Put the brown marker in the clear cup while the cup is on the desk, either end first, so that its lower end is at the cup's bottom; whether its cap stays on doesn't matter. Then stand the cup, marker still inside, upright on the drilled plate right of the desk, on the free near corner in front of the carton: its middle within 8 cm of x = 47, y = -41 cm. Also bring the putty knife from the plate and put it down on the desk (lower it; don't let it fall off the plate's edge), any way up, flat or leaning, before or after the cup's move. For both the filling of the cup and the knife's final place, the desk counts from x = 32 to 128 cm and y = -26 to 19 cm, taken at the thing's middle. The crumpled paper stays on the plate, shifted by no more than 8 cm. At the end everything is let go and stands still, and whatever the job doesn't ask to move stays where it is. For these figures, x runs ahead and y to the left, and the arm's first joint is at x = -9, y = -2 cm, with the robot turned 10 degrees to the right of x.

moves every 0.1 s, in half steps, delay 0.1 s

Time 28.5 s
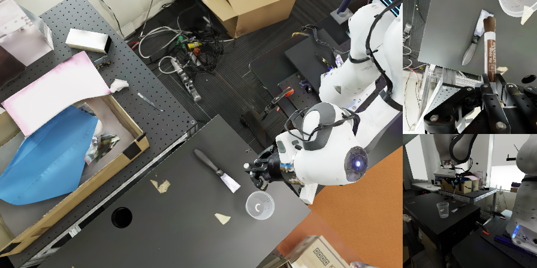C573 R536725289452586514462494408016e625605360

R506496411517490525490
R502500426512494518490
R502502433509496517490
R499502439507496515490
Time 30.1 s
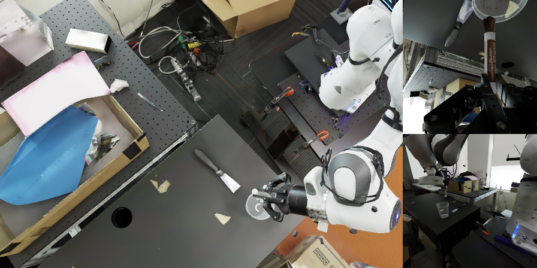C573 R539724273433572521472501404016e617608351

R499502474
R500504478
R501504484
R500504490
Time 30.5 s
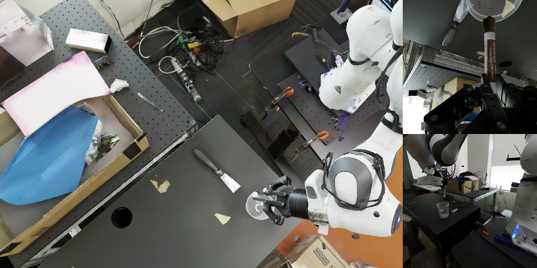C573 R539724270432571520472501404016e616608350

hold
hold
R501496504
R501496504
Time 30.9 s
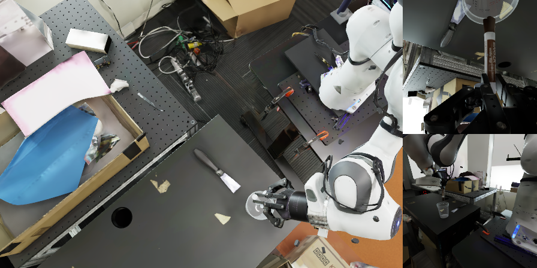C573 R539724270432571520472500404016e614609348

R501496504
R501496504
R501496504
R501496504
R501496504
R501496504
R505526503
R509556502
R509560502
R512584498
R513598495
R513604493
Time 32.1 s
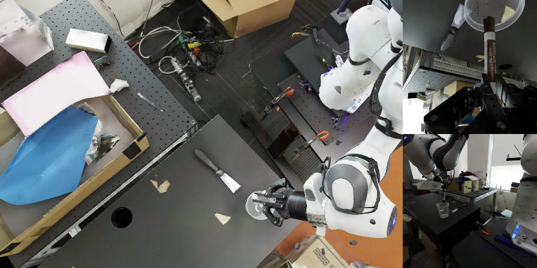C573 R540732270431570520472500404016e611611345

R511594494
R509584494
R506570491
R502558489
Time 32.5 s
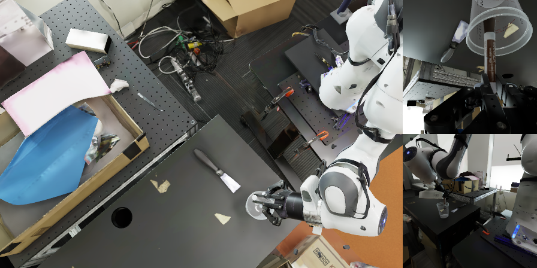C573 R542744271432570520472501404016e606614341

R502550487
R500544488
R500540490
R500538490
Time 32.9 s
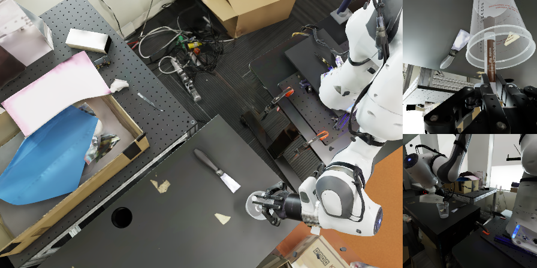C573 R543748270432571520472500404016e603616338

R500536490
R500536490
R499532492
R499528492
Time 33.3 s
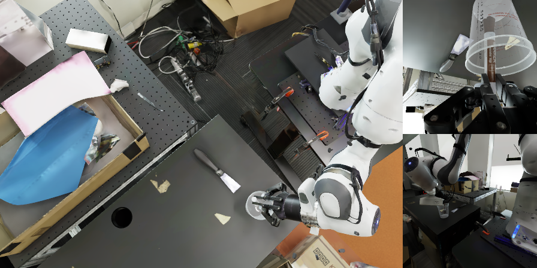C573 R543751270432571520472500404016e601617337

R499522492
R499518492
R499516492
R499514494
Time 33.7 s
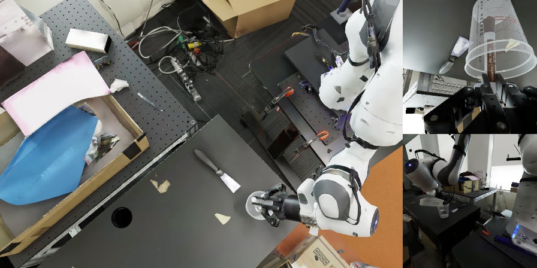C573 R543752270432571520472500404016e601618336

R499514494
R499512496
R498506498
hold
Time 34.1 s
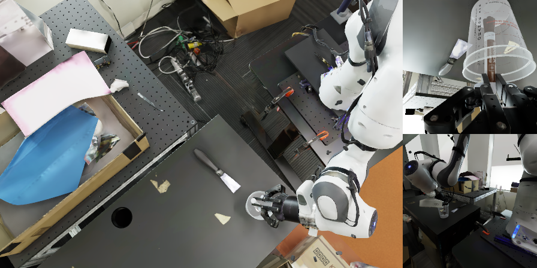C573 R543754269432571520472501404016e600619335

hold
hold
hold
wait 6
R502496502500500500520
